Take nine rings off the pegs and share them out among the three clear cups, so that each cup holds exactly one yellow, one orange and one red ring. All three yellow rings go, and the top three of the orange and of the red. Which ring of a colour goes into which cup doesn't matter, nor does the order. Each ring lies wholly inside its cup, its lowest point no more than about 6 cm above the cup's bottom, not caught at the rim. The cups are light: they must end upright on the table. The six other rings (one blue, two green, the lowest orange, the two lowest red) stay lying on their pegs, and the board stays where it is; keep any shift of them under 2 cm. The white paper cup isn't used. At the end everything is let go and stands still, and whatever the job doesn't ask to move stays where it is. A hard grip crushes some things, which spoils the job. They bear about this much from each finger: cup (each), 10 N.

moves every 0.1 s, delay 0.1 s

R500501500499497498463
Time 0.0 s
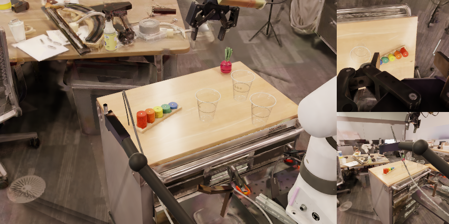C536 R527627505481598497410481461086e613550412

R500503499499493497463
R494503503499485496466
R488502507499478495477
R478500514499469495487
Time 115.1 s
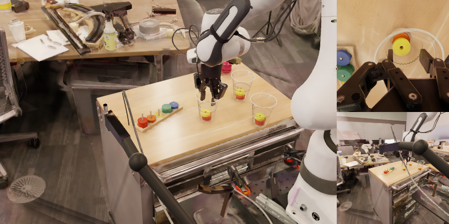C536 R537710549497600500573502432046e586564481

R499506504500502497500
R499505503
R499502502
hold
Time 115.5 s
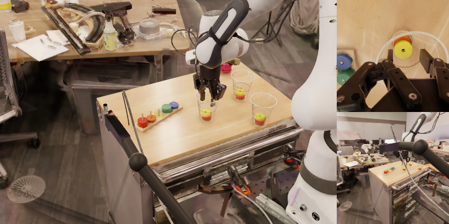C536 R537712551499600500572501430046e585565482

hold
R505495494498501499500
R508491487496502498500
R508476486496502499500
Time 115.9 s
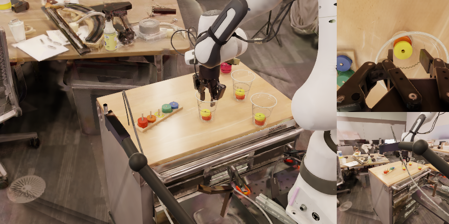C536 R538712550501600499571499430046e585565482

R506460488496501499500
R502440490
R500427491
R500421492499499503540
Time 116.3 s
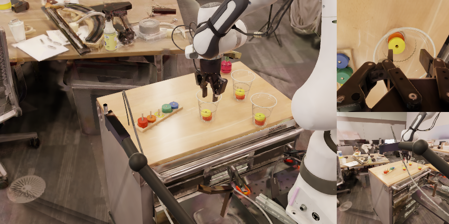C536 R539706549504600496570494428046e585563479

R501421492500498504540
R502431493500497504537
R502441494501496503527
R500457498502496503518
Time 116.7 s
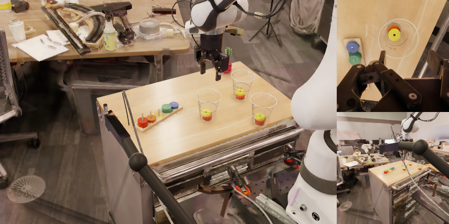C536 R538681549503600497569496428073e589554465

R498469502503495504508
R499483500502496504500
R500492498500496503500
R500497496499497503500
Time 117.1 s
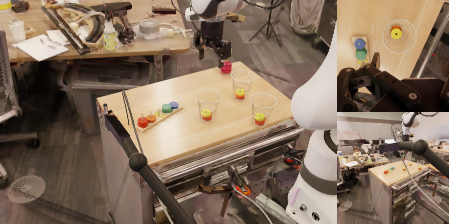C536 R538672551503600501570499428086e590552460

R500498496499497503500
R500498496499497503500
R500498496499497503500
R501499496499497503500
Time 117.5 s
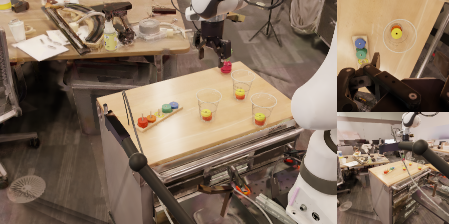C536 R537672551502600500570499429086e590552459

R501499496
R501499496
R501499497
R501500498
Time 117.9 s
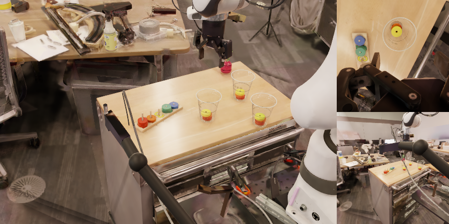C536 R538671550500600499572500431086e591552459

hold
hold
hold
R499501502
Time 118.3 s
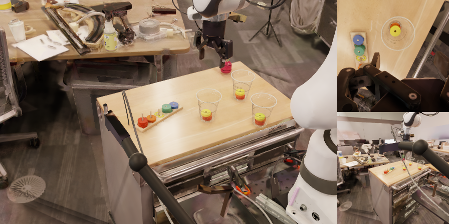C536 R538671549500600499572500431086e591551458

R499500502
R499500502
hold
hold
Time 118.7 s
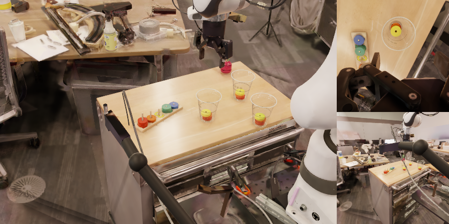C536 R538671550500600500572500431086e591551458

hold
hold
hold
hold
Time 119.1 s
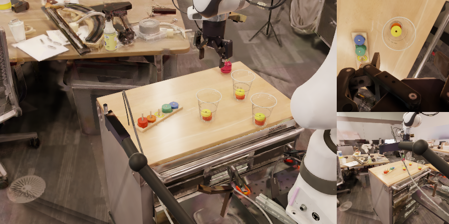C536 R538671550499600500572500431086e591551458

hold
hold
hold
hold
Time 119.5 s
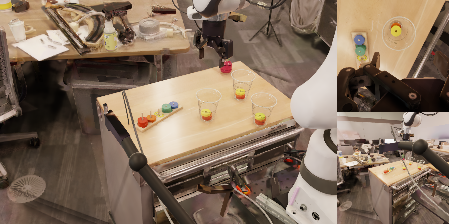C536 R538671550499600500572500431086e591551458

hold
hold
hold
hold
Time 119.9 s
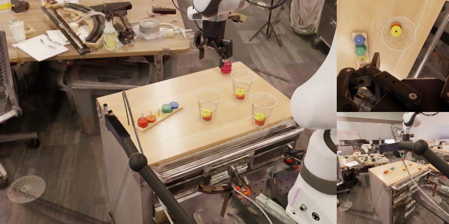C536 R538671550499600500572500431086e591551458

done
